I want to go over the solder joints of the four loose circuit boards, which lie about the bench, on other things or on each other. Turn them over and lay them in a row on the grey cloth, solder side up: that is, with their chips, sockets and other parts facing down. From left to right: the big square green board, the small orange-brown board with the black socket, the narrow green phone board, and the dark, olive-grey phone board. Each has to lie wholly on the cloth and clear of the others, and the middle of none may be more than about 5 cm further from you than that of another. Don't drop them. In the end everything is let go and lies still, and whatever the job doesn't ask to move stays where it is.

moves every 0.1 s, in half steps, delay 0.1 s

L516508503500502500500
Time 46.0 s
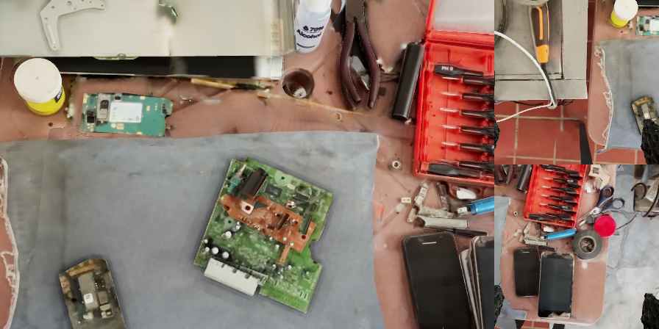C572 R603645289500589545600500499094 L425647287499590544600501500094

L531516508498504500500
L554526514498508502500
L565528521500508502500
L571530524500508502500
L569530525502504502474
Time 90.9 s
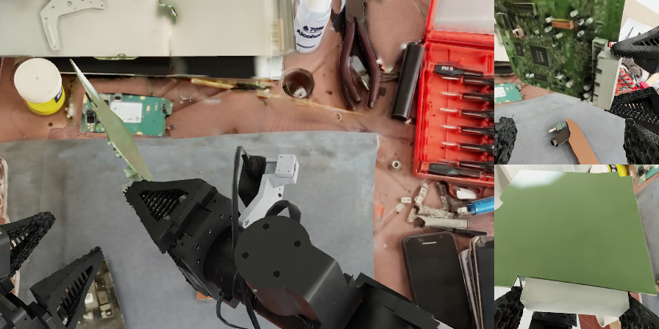C572 R489672292426543552536590477066 L473675285564524573575458448073

R573536479528504438490 L475566481445462530500
R577538482528504438490 L475560481448462529500
R579540482528504438490 L473556481450460527500
R583546481526504436490 L473556481452458528500
R585552480525506433490 L473558479452458528500
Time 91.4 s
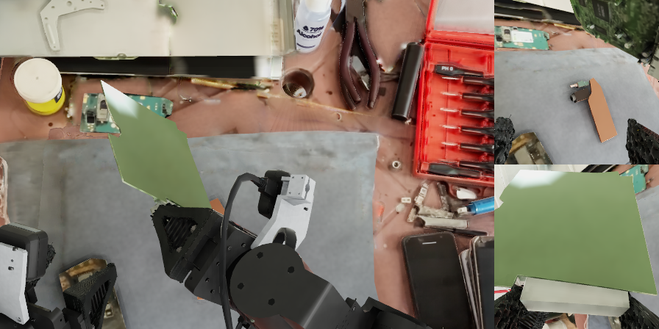C572 R498675289441554559561578490066 L473685281547555569588462471075

R587554480525506433490 L474554477454458528500
R589554482527506434490 L473546479456456528500
R591552483527506434490 L476544477458458527500
R590548485529506434490 L478542476460458527500
R592546485529506434490 L479544474460458527500
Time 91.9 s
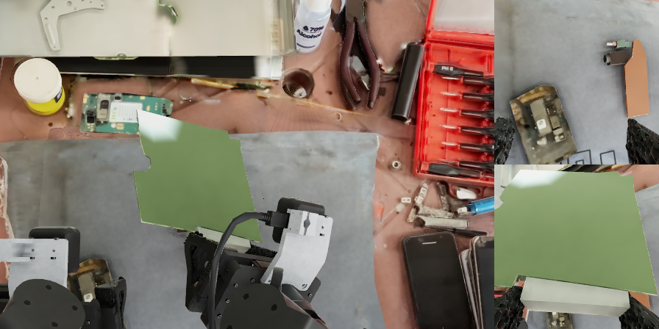C572 R506682285459562567583556499066 L473696276524580556596474497075

R594544485529508434490 L481544472460458529500
R594544487529508434490 L481542472462460529500
R590538488528508438490 L481538472464464528500
R581532491524508448490 L479528474471470523500
R576530494521508451490 L476518477480476519500
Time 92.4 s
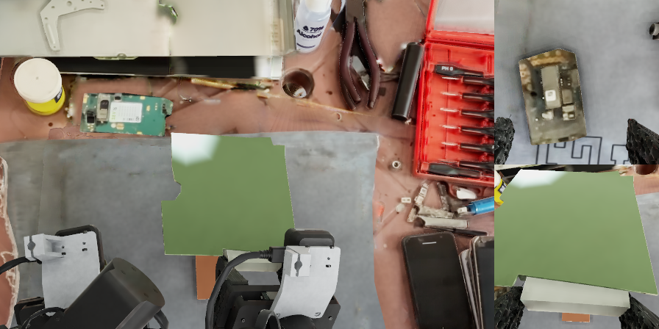C572 R515688282476562575595530506066 L475705273503593537598489518075

R571528493519508455490 L477510481485480515500
R566528494516506458490 L479506484489484516500
R565530492516506460490 L482504486489488516500
R562532493514506460490 L482504486491490515500
R560530493513506462490 L480502488492492513500
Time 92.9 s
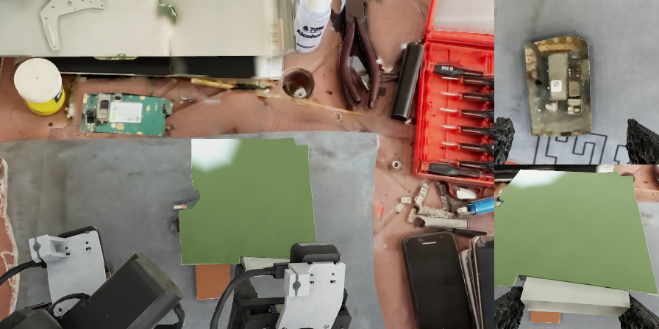C572 R520691281484559579598517507065 L475707271497595530596495526075

R558528495513506462490 L480500488493492513500
R556530494513506464490 L482498488493494513500
R552528494510506467490 L481498490496494511500
R548526495510506471490 L481498490496494511500
R545524496507506473490 L481500490496496511500
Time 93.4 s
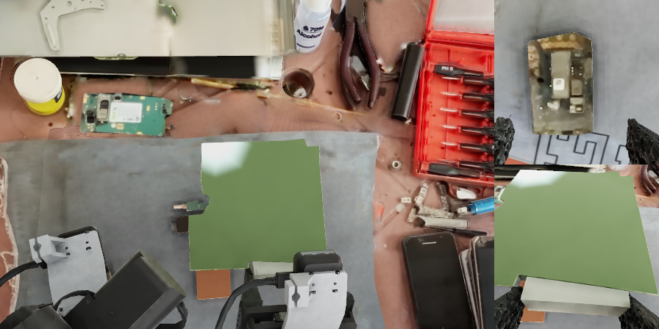C572 R522692280488557582599510507065 L474707271495596529596496528075

R543524496507506473490 L485500493496496509500
R543524496507506473490 L491500494497498506500
R543524496507506475490 L494500497
R539522497504506476490
R529512499503506482490
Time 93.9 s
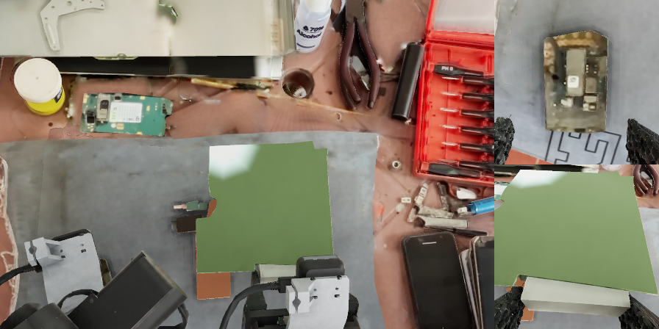C572 R525694280492556582600504507065 L472707270490596527595501530075

R516502501504504491490
R508498501
hold
hold
hold
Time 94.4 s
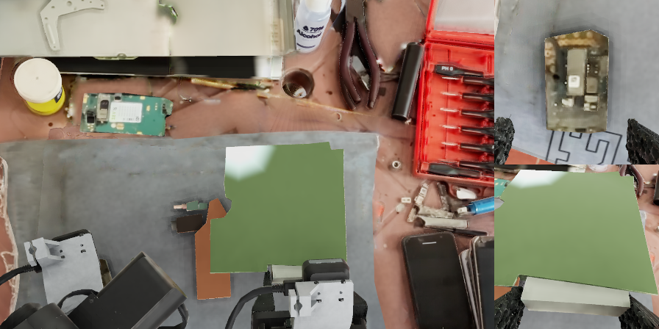C572 R528694280497555584600498505065 L472707270490596527595501530075

hold
L504512501
L504522501
L506536501
L504546501
L504548501
L506538503
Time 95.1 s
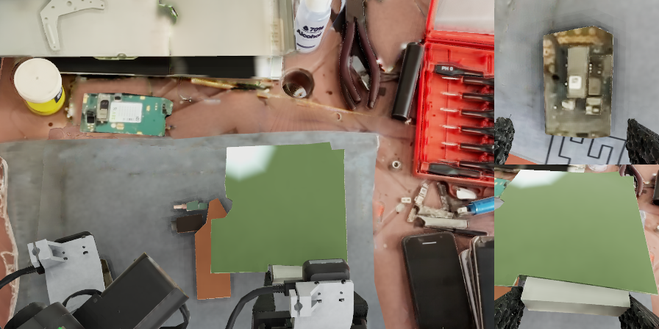C572 R528695280497555584600498505065 L472711269489596525595503530075

L506532503
L506530503
L502532502
L502532502
L502530502
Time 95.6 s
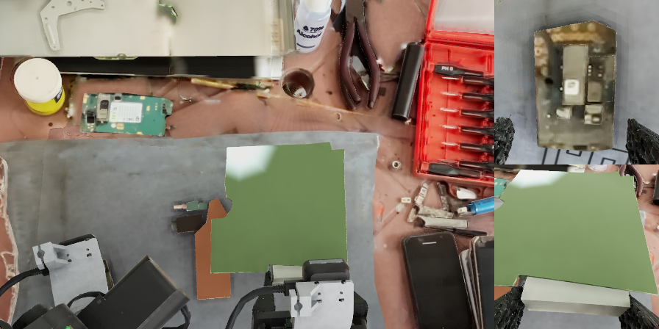C572 R528695280497555584600498505065 L472715270490596526595502530075

L500528502
L500522500
L500518500
L498516500
L498516500
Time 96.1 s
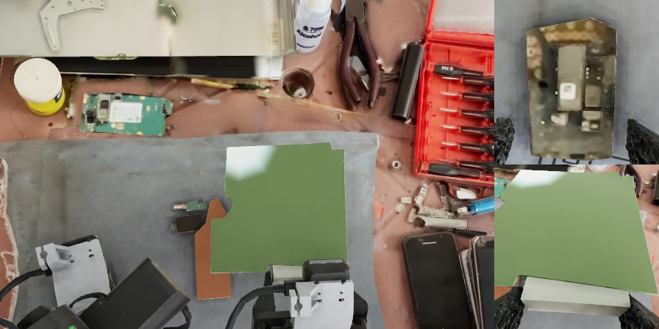C572 R528695280497555584600498505065 L473717270490596526595502530075

L496516497
L496516497
L496512497
L500506500
hold
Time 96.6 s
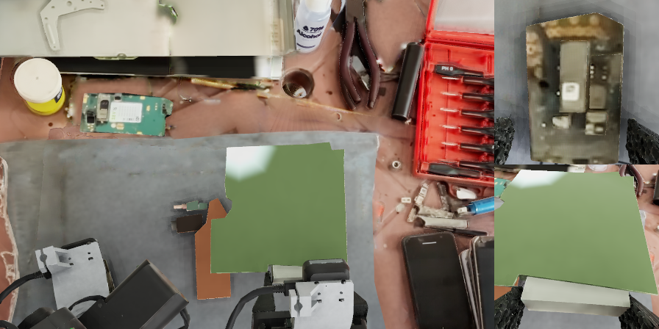C572 R528695280497555584600498505065 L472718270490596526595502530075

hold
hold
hold
hold
L498500500502500500460
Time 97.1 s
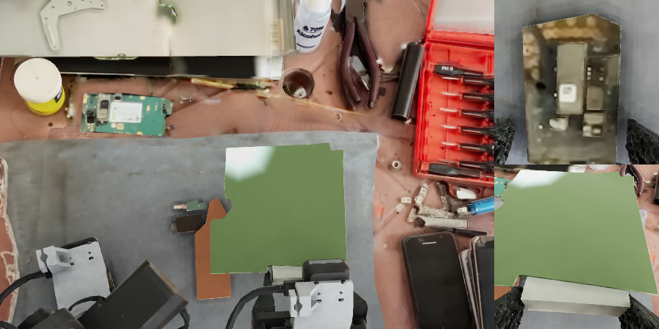C572 R528695280497555584600498505065 L472718270491596527595501530075

L498500500502500500460
L498500500502500500460
L498500500500500500460
L498500500500500500460
L498500500500500500460
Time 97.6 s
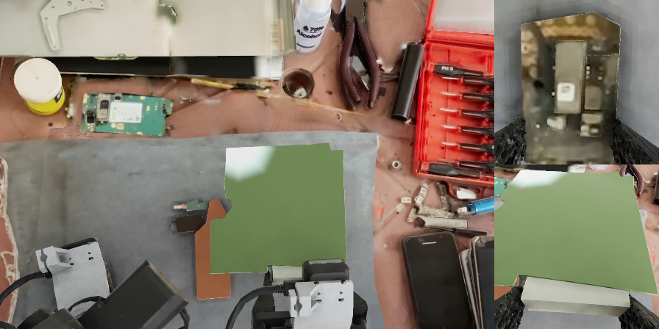C572 R528695280497555584600498505065 L472719270491596527595501530056

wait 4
L500490500
L500480500
L499460504501500492490
L502438511503498484490
L505422517504498470490
L508416522502498460490
L514418525499500451490
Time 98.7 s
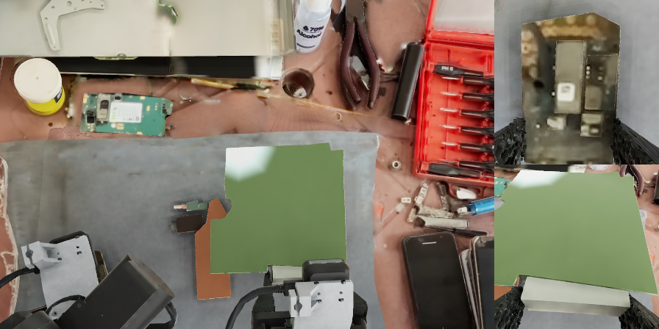C572 R528695280497555584600498505065 L472712272497595530594492532056

L520420522500502447490
L526422523501504443490
L532420522501506439490
L536418525504508438490
L539412530508508436490
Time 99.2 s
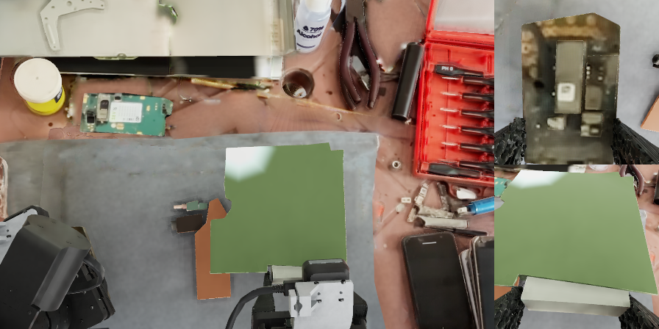C572 R528695280497555584600498505065 L470703276521593531586467539056

R482502497 L544408535513508433490
R464506495500498500490 L545402541517508432490
R437512490500496500490 L547402541519508434490
R410516489500494500490 L546406539520510439490
R405516488 L542410536521510443490
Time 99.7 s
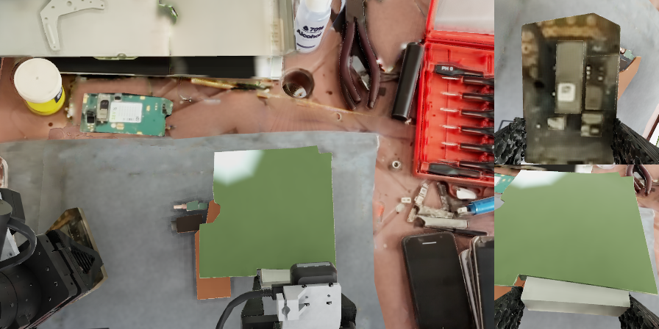C572 R523696279495555583600498507065 L471696280547582532570443543056

R407516488502496500490 L538412536521508445490
R410518489 L536416533520506447490
R415522488503498496490 L533420529518506448490
R417526488 L532426526516506448490
R419528485503500493490 L528428526516504448490
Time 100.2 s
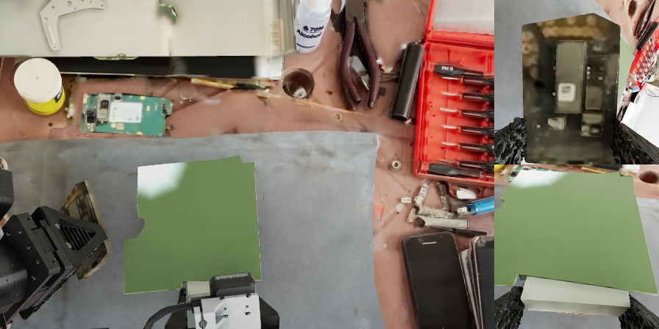C572 R504699276489556582599501512065 L474688285564567537554426540056

R425530486503500493490 L528428526516504448490
R428534484504498491490 L526428525516504448490
R430538485504500491490 L526426525516506448490
R436538486504500489490 L524428525518506450490
R459532490504502489490 L521438518516508460490
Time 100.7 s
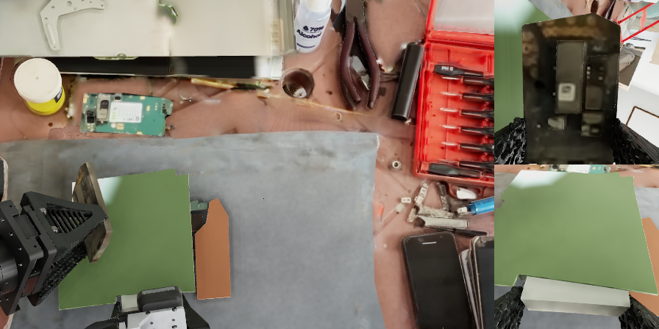C572 R487704273486556582599503515065 L476684289576549542533414540056

R475536491504502489490 L521438520516508460490
R485540495504502489490 L519438520516508460490
R483544495504502489490 L517440519516506460490
R485542495504502489490 L513442515515508464490
R489538496505502493490 L513438515517508466490
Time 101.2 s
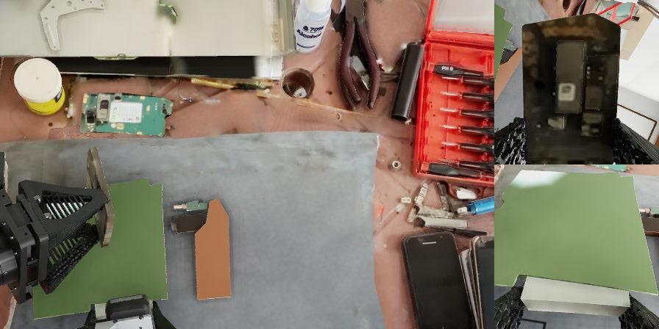C572 R481709272486556581599501516065 L478681292583534545515410540056

R494532499505502493490 L512440514518508469490
R496532499505504495490 L512444512518508471490
R496534499505504495490 L510446510518508471490
R496536499505504495490 L509446508517508473490
R496532499507502495490 L509444508517508475490
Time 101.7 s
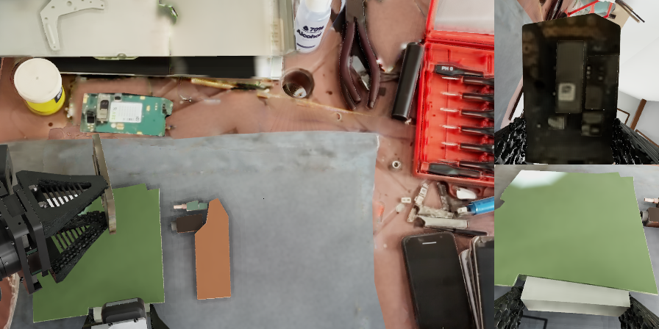C572 R480712271487557581599499516065 L479678295585521548501408539056

R496528499507502497490 L509444506519508475490
R496524499507502497490 L507448503518510481490
R500526500505502495490 L507456497517510487490
R502526498505502493490 L507458495516512491490
R504528499506502491490 L505464493516510493490
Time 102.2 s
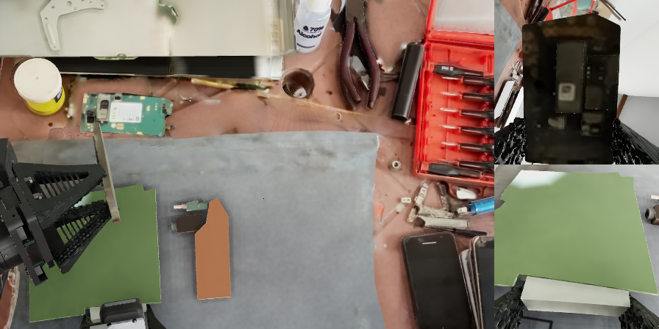C572 R479713271486556581599502516065 L480675297586511549491408537056

R504528499506502491490 L505470493513510494490
R504528499506502491490 L505474493511510496490
R504522499503502493490 L503478494511510498490
R500506500 L503482496508506500490
L502486500506504499490
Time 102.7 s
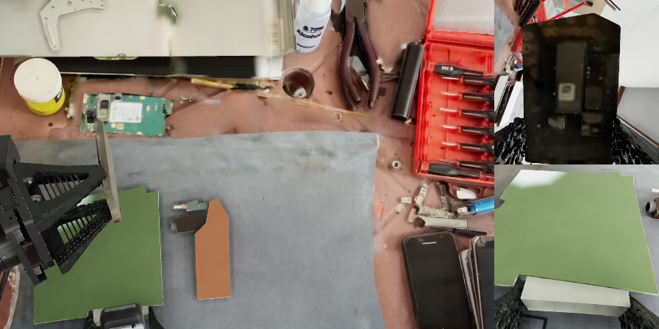C572 R479716271488554583599498516065 L480673296588507547490406534056

L502488502
L499490504
R504502499 L499494506
R504502501 L499494506
L499498506
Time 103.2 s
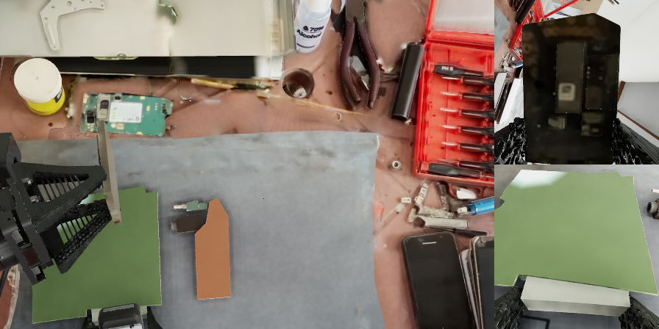C572 R479716271488554583599499515065 L480671296589506545490406532056

hold
hold
hold
hold
hold
R500502500500500500522
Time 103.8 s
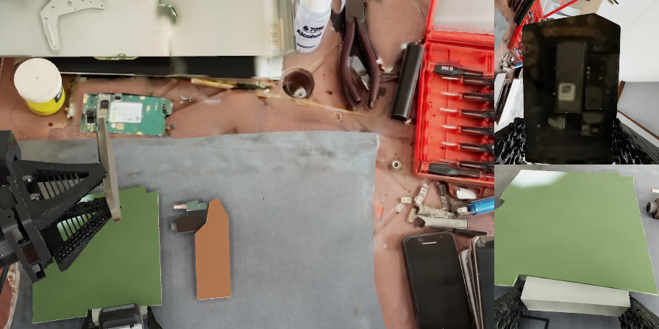C572 R479716271488554583599498515065 L480671296589506545490406531056

R500502500500500500522
R500502500500500500520
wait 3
R501496492
R503492484
R505470472
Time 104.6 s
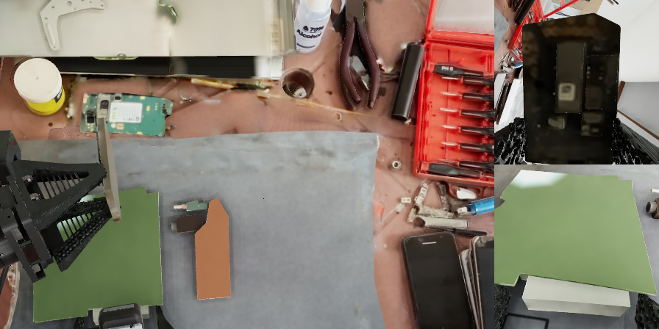C572 R479716271488555583599498515086 L480671296589506545490406532056

R505446460
R507416463499498506500
R509388473497498514500
R521382498489500528500
R530394512482498539500
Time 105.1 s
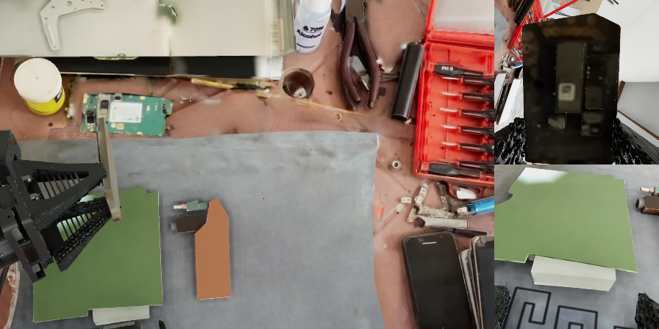C572 R480710266488556582599498516086 L480671296589506545490406531056

R543428520473496544500
R541452528471494547500
R527458531468492553495
R511452527469488557495
R499442524470486561494
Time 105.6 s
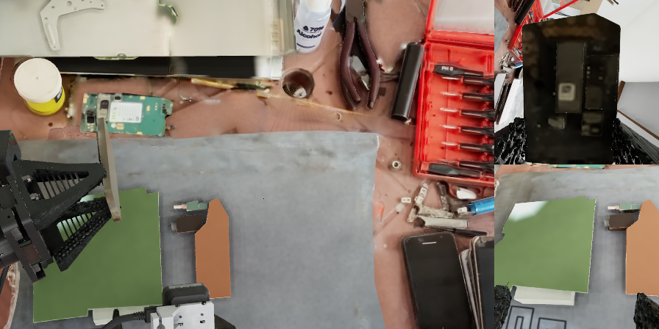C572 R491699272477564574597522512083 L480671296589506545490406531056

R496440524470484563500
R492438523472484564500
R490438522472484564500
R484436521471484566500
R482432521471482568500
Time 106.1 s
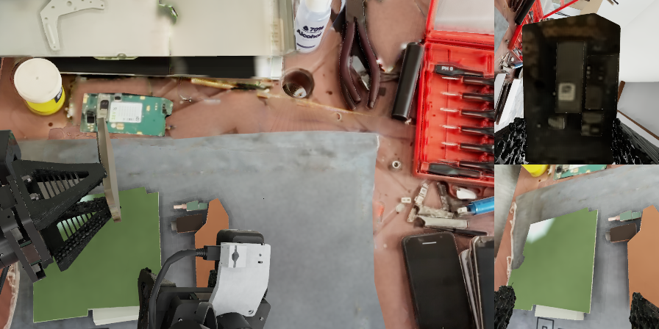C572 R496694280458567561586550505079 L480671296589506545490406531056

R477428522473482568500
R474424519475482569500
R470422519474482570500
R470418519474482570500
R467414522476482571500
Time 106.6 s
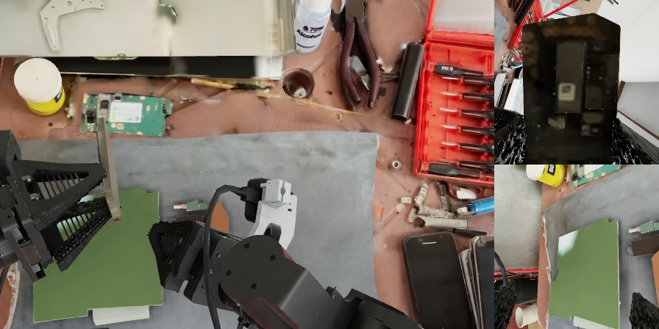C572 R497689289438561549567574492079 L480671296589506545490406531056

R465412522478482571500
R459414523479482569500
R455420524479482569500
R452424530477480567500
R449414533481482568500
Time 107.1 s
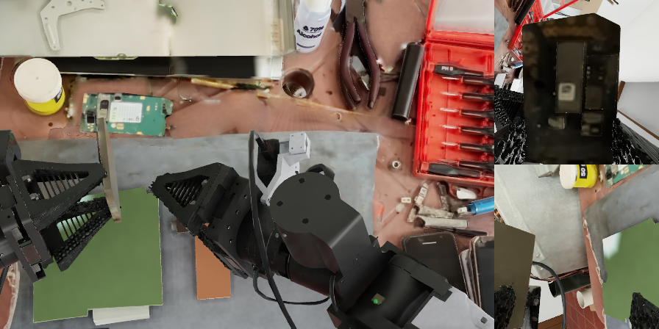C572 R495683297421547539540588476079 L480671296589506545490406531056

R452404528488482561500
R460404517496484554500
R469416502502484541500
R478428496506486532500
R485438495510486524500
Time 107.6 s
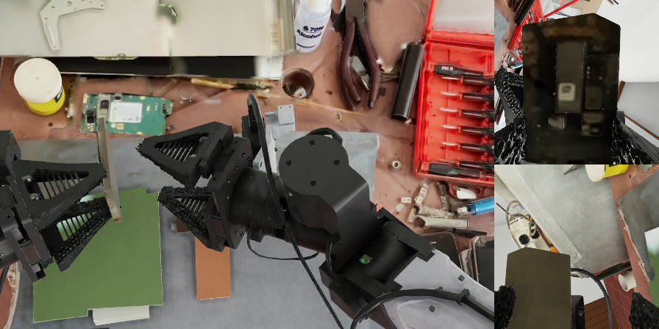C572 R490678303411532533519591464079 L480671296589506545490406531056

R487444495512488521500
R489448496513488519500
R489450496513490517500
R491456496513492515500
R494464499512494510500
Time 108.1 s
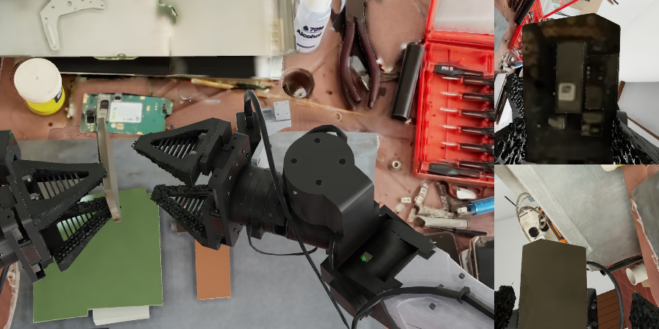C572 R488675303409527531515592465079 L480671296589506545490406531056

R496476499509496508500
R500486500506498503500
R500492500
hold
hold
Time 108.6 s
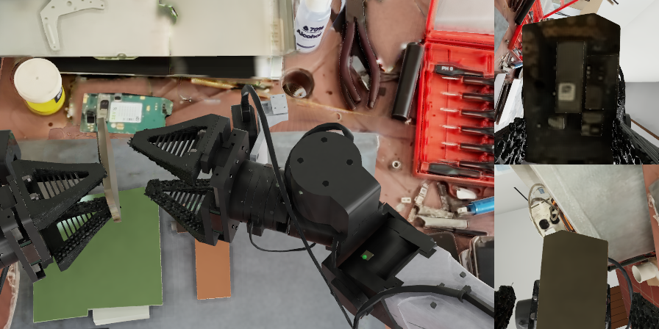C572 R488671303407521529512594468079 L480671296589506545490406531056

hold
R489500504
R478502508504500499500
R480506508
R478522508
R478528506
R474524507
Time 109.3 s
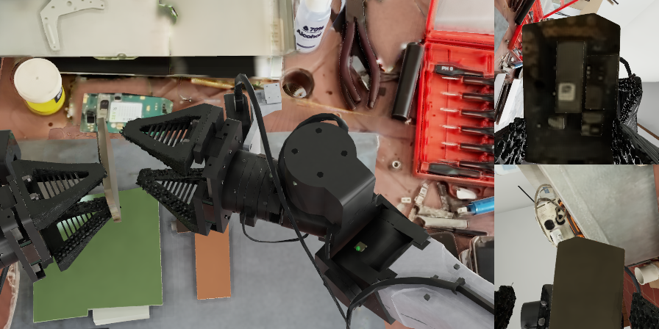C572 R485670305406520529511595470079 L480671296589506545490406531056

R473520503500500498500
R476518499
R478518498
R476518499
R476516499
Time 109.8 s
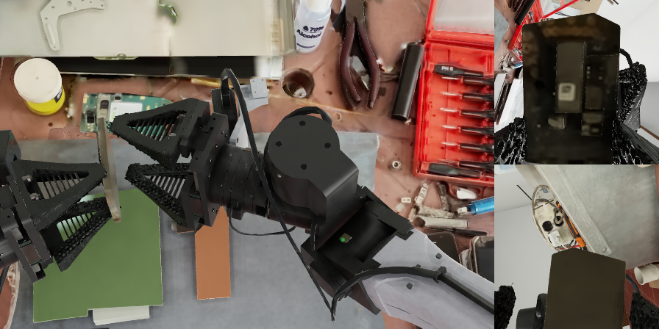C572 R482671307406519529511595471079 L480671296589506545490406531056

R480518498
R486518497
R491518496
R490518498
R490516498
R491518496
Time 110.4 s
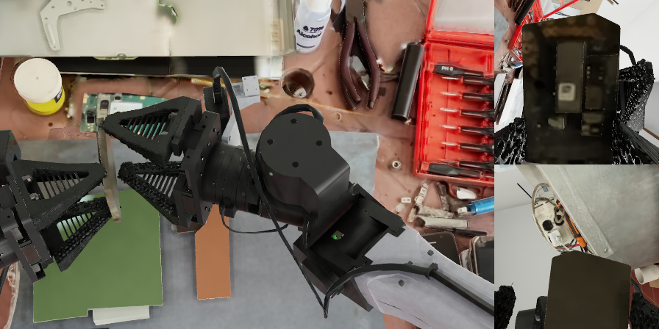C572 R481671307406519528511595471079 L480671296589506545490406531056

R493514497
R496510499
R500506502
hold
hold
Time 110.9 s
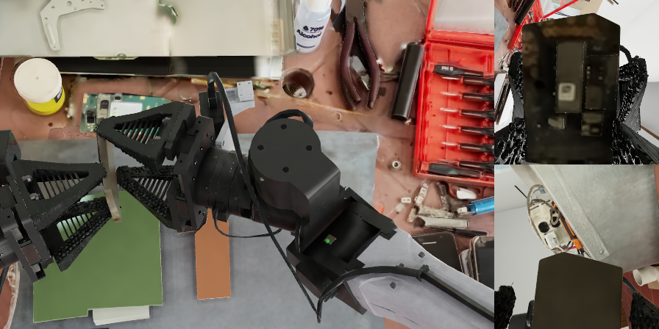C572 R480673306407520529511595470079 L480671296589506545490406531056

hold
hold
R500500498500498498460
R500500498500498498460
R500500498500498500460
